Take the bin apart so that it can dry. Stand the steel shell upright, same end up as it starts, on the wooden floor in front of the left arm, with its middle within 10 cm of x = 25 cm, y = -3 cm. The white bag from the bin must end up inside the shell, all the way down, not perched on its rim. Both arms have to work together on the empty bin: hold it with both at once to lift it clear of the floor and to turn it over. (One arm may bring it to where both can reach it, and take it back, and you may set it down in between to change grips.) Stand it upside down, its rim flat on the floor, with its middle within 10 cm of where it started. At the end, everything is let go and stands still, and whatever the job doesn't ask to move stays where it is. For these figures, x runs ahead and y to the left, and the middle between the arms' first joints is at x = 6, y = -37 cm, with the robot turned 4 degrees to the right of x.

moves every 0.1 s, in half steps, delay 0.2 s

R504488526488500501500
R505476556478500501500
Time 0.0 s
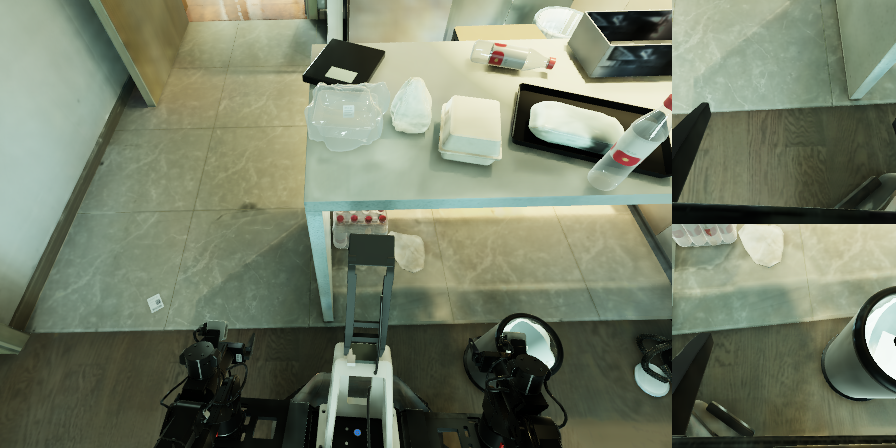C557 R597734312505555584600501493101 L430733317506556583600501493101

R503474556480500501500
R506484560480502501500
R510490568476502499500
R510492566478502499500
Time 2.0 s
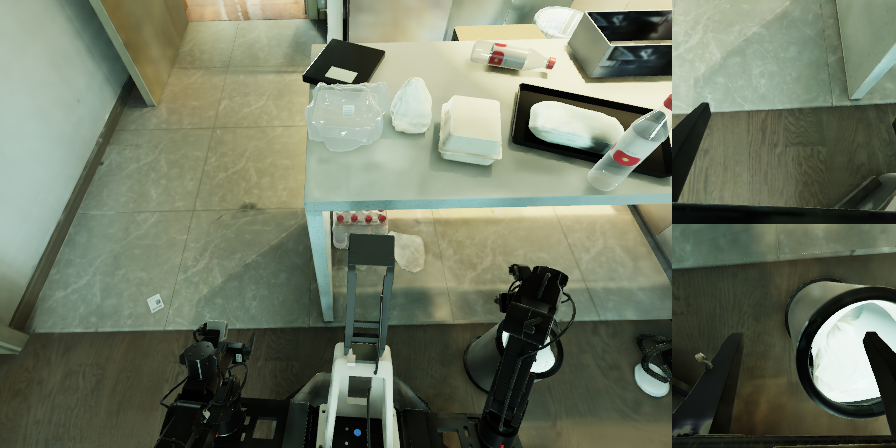C557 R623752344504591541600497496065 L430733317506556583600501493101

R575534482496500500500
R553524487
R553520485498502500500
R559520481500496500500
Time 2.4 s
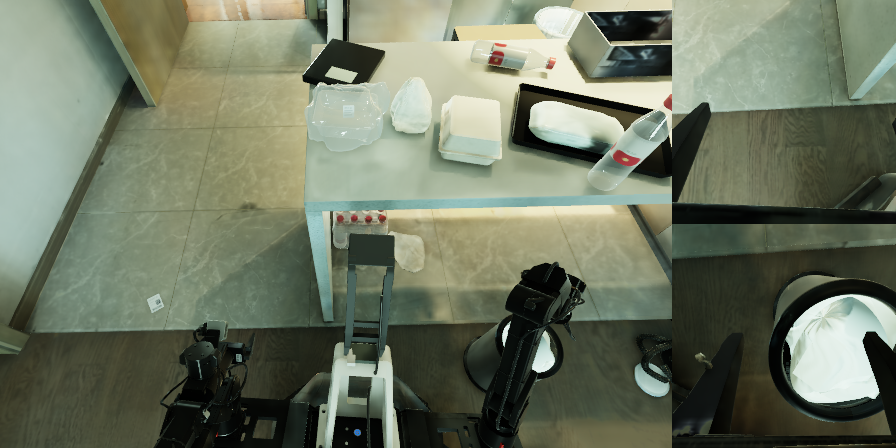C557 R632757342502592539600499498065 L430733317506556583600501493101

R574528472
R553520479
R551520479498500500500
R557522475
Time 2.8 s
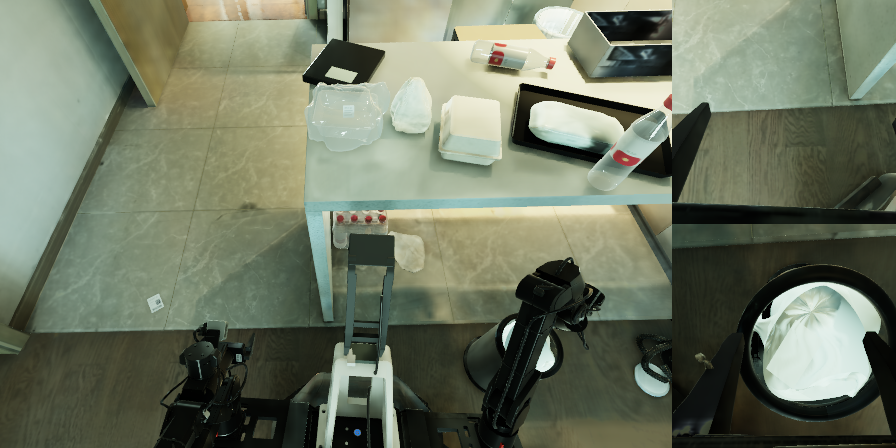C557 R643763337500593538600500498065 L430733317506556583600501493101

R570530466500500500500
R549520475
R549520473
R556522469502496498500
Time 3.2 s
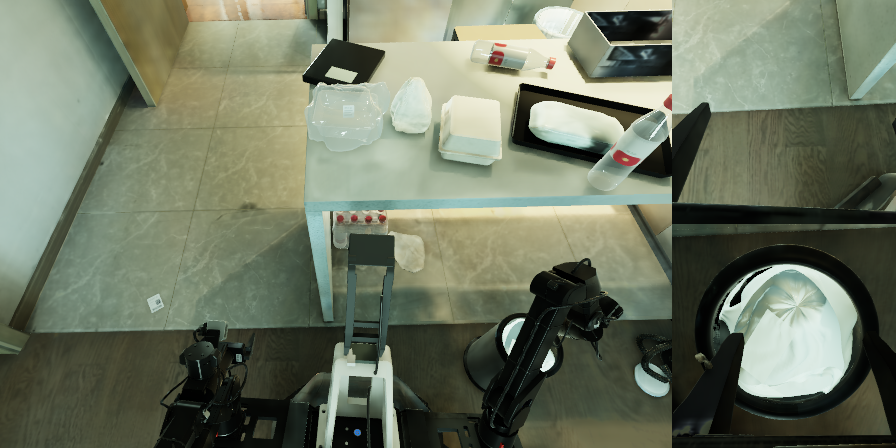C557 R653767332499593538600501499065 L430733317506556583600501493101

R564528460
R548520471
R539516478
R535514478502498498500
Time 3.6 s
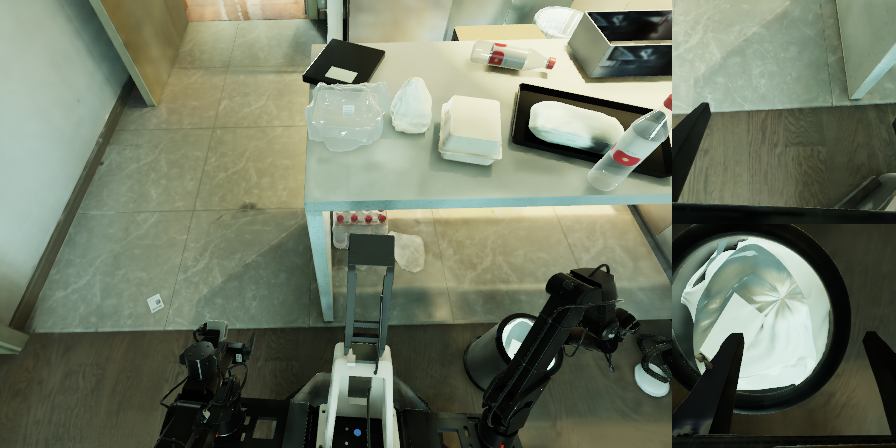C557 R661771327499592538600501501065 L430733317506556583600501493101

R535514476
R529512480
R525508487502498498500
R521506489
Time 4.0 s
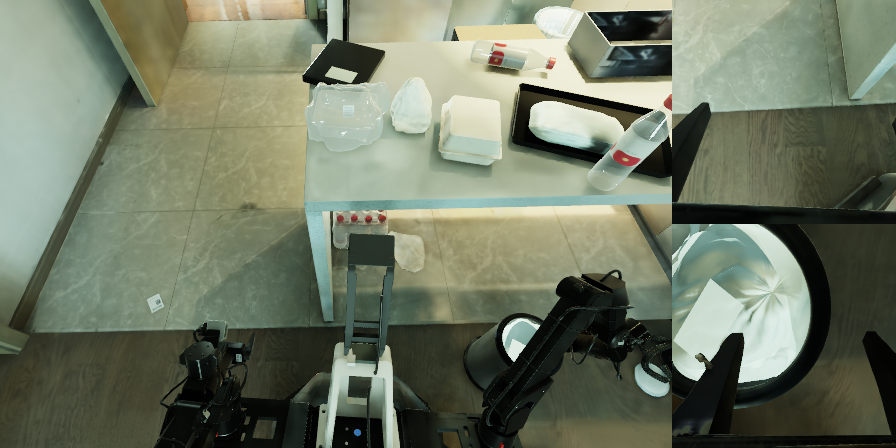C557 R667774323499592539600501501065 L430733317506556583600501493101

R519506487
R517506489
R517506489
R519504489
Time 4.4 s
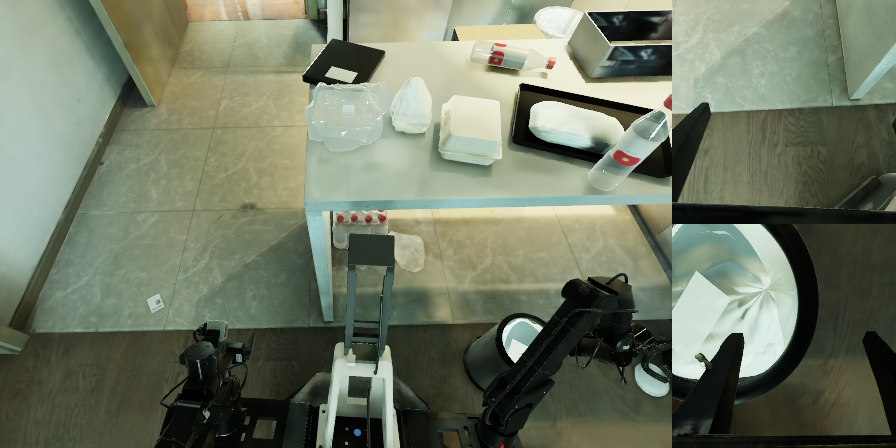C557 R670775321499592539600501502065 L430733317506556583600501493101

R516502491
R510502495
R506500498
R506500498
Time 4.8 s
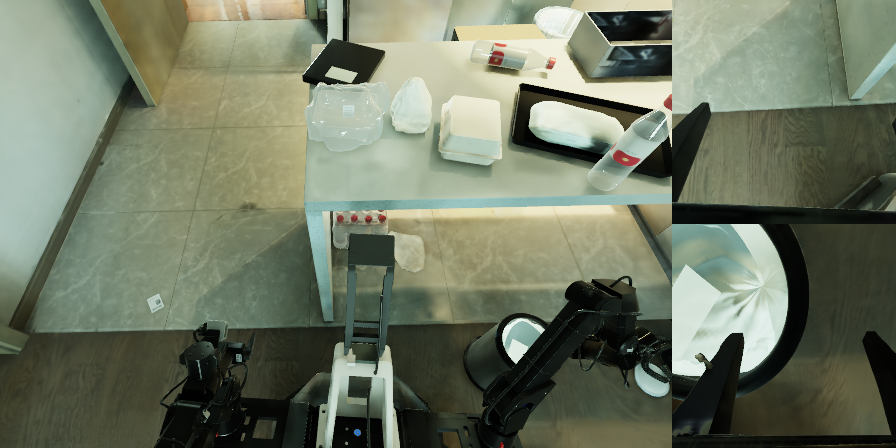C557 R672776320499592539600501501065 L430733317506556583600501493101

R506500498
R506500498
R504500500
hold
hold
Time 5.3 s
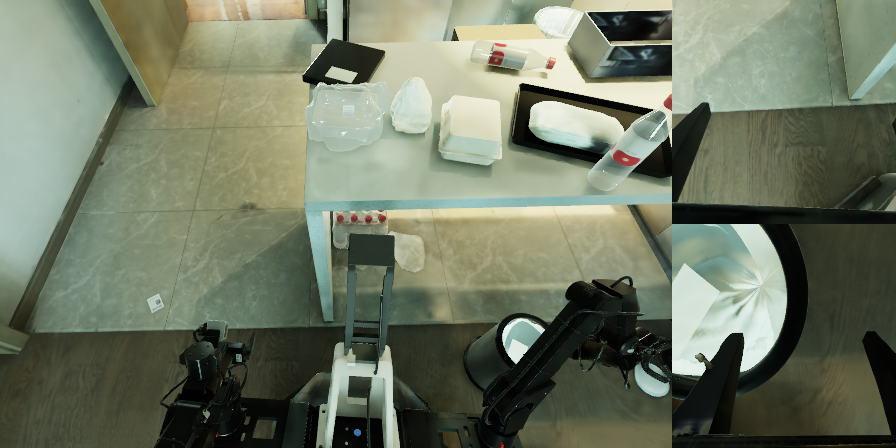C557 R672776319499592539600501502065 L430733317506556583600501493101

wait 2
R500530506
R501552510
R491556511
R487548511
R491540513
R491534513
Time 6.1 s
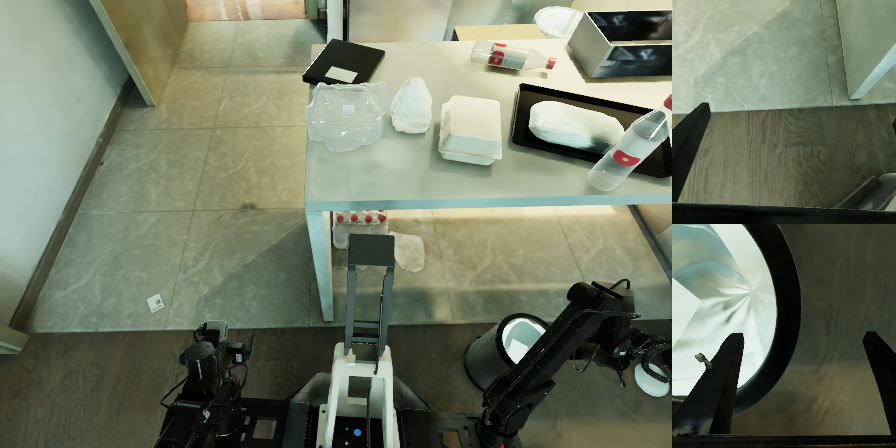C557 R674784321500592540600499502065 L430733317506556583600501493101

R490524509
R492520506
R494518506
R492520506
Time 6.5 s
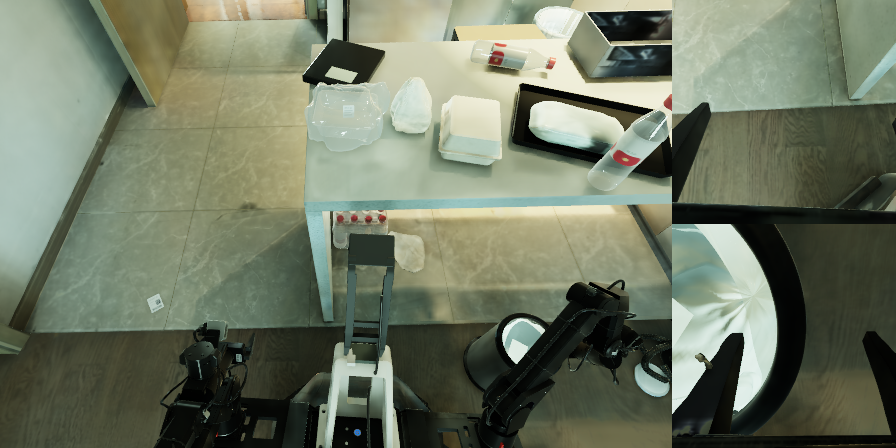C557 R674789323500592540600499502065 L430733317506556583600501493101

R492518508
R494516508
R494516508
R494514504
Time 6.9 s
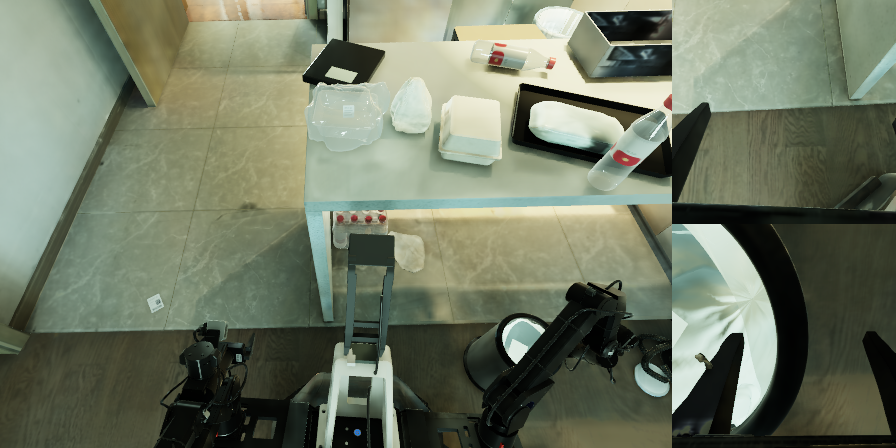C557 R673791324500592540600499502065 L430733317506556583600501493101

R494508504500500502460
R496504502500500502460
R496502502500500502460
R496502502500500500468
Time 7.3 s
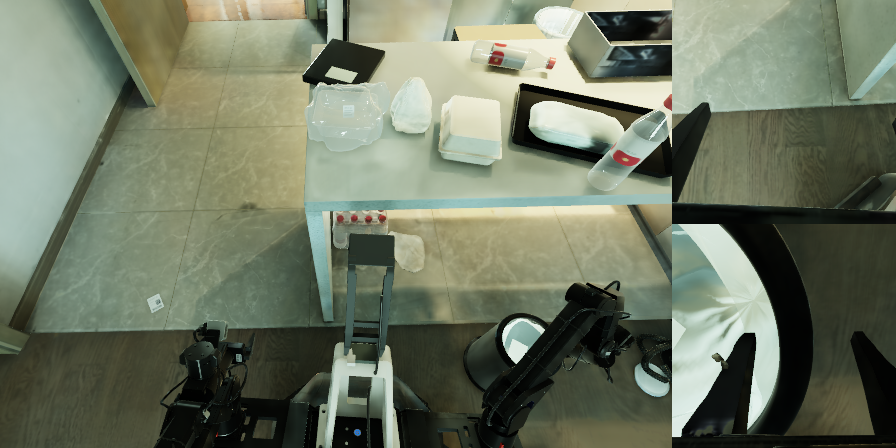C557 R673794325499592540600500502051 L430733317506556583600501493101

R500502502500500498481
R498502502500500500483
R498500502500500500483
R498500500500500500483
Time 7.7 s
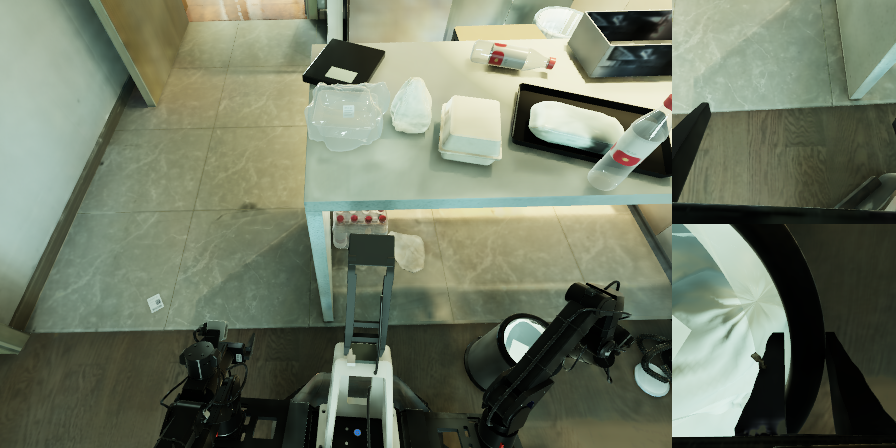C557 R673794325499592540600500502018 L430733317506556583600501493101

hold
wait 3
R500470500
R500440498500504500490
R500418498
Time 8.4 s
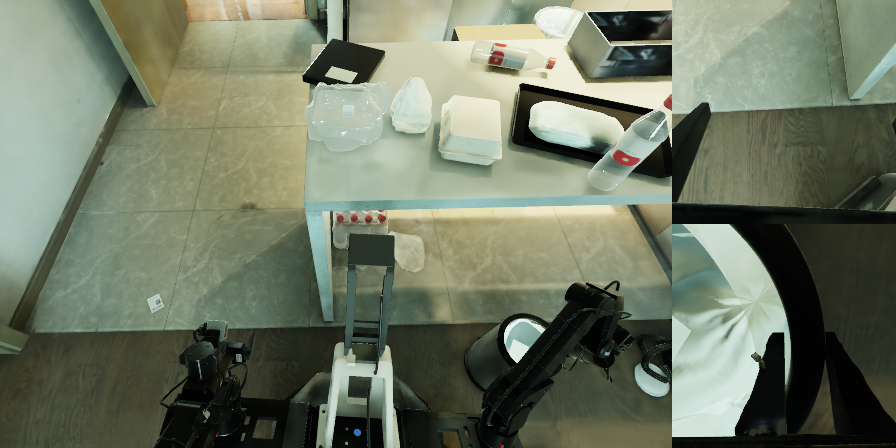C557 R673794325499592540600500502018 L430733317506556583600501493101

R506436498504504500490
R508438496502508500490
R504428492502512500490
R503412490504516498490
